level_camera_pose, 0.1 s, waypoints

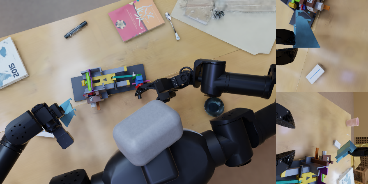R 4 1244 160, -74 61 -28, -35 0 94, 55. L -330 1236 110, -7 99 13, -81 2 -59, 4. Camera 1403, 0 99 16, 100 0 0
R501811290426561472465500594055 L418809278493599513419502441004

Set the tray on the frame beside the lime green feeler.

R501811290425560472464499593055 L416811279494599512419502441000
